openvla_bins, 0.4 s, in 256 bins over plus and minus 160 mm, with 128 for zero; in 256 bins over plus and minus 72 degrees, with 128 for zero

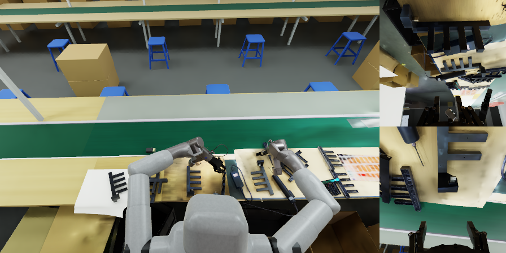R 488 181 1240, 5 26 96, -99 13 2, 70. L 196 251 1108, 66 58 48, 16 -74 66, 28. Camera 1217, -2 -66 -75

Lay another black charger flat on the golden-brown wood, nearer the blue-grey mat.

128 128 128 128 128 128 255 135 127 128 128 132 125 102
